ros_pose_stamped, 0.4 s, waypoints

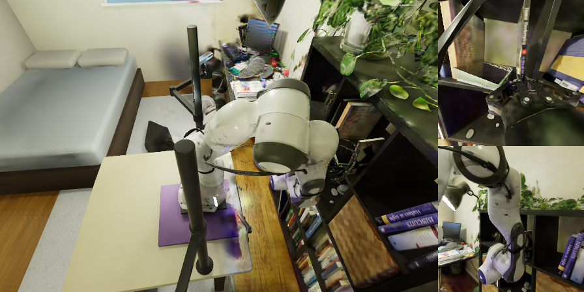R 586 -35 420, 100 5 0, 5 -98 18, 13. Camera -35 -528 1156, 8 69 -72, 99 -12 0
pose: {position: {x: 0.5865, y: -0.0347, z: 0.4196}, orientation: {x: 0.702, y: 0.081, z: 0.706, w: 0.045}}
gripper: {position: 0.0128}

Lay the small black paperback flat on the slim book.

pose: {position: {x: 0.5757, y: -0.0240, z: 0.4423}, orientation: {x: 0.668, y: 0.237, z: 0.687, w: 0.161}}
gripper: {position: 0.0000}
